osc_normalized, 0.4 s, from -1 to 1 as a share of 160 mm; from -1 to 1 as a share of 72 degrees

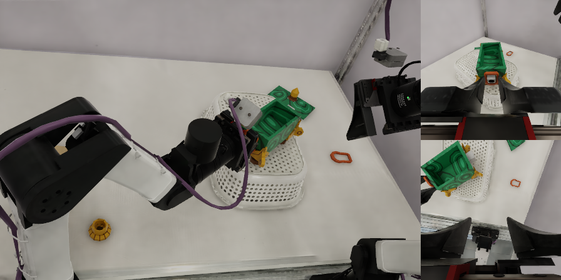R 219 -300 267, 56 11 -82, 18 -98 0, 90. L 273 -81 176, 62 -78 -1, -78 -62 -2, 34. Camera -249 190 731, 66 -24 -71, -15 -97 19

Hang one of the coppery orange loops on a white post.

[0.000, 0.000, 0.000, 0.000, 0.000, 0.000, -1.00, -0.003, -0.001, -0.012, 0.006, 0.002, -0.007, -0.22]
